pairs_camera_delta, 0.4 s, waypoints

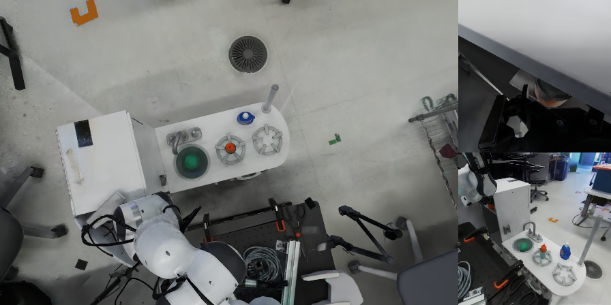R -435 148 1252, -52 -46 72, 69 -72 4, 88. Camera 1503, -1 -7 -100

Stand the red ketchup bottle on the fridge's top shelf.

position x=+50 y=+31 z=-35 rotation rx=+0.1 ry=-0.2 rz=+0.4
